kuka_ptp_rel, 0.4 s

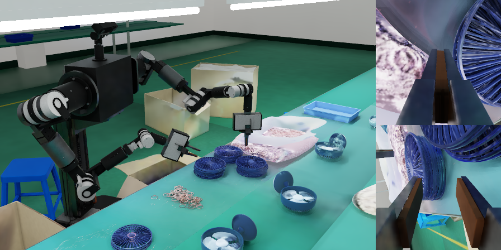R joints 112 -108 -124 -93 -1 57 89, 456 91 75, 71 55 -45, -35 -27 -90, 25. L joints -148 -97 130 -56 -31 106 29, 670 263 85, 1 0 -100, -93 -38 -1, 0. Camera 1029 -1616 879, -32 88 -34, 94 34 0

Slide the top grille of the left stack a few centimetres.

R: PTP_REL {A1 3.85, A2 -6.29, A3 -3.44, A4 8.03, A5 -9.07, A6 0.55, A7 9.14}
R: GRIP(26.4)
L: PTP_REL {A1 0.82, A2 0.05, A3 0.26, A4 0.43, A5 0.37, A6 -1.11, A7 0.19}
